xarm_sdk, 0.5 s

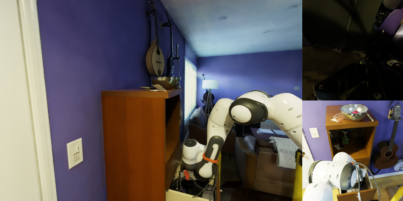R 621 -117 -24, 20 -27 -94, 81 59 0, 0. Camera 142 705 643, 70 -70 -12, -71 -70 -2
arm.set_servo_cartesian([621.5, -117.1, -24.4, -179.9, 19.7, 126.0])
arm.set_gripper_position(2)

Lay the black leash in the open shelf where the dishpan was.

arm.set_servo_cartesian([610.2, -117.4, -13.8, -172.1, 17.7, 154.8])
arm.set_gripper_position(4)
